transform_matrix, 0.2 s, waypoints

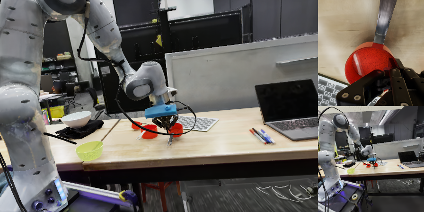R 480 -274 36, 27 -4 -96, -17 98 -9, 4. Camera -373 -599 386, 90 38 -23, 36 -93 -12
matrix: -0.946 -0.175 0.274 0.480 -0.192 0.981 -0.036 -0.274 -0.263 -0.087 -0.961 0.036; gripper: 0.004

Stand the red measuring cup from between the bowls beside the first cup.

matrix: -0.943 -0.174 0.285 0.486 -0.196 0.979 -0.051 -0.278 -0.270 -0.104 -0.957 0.022; gripper: 0.000
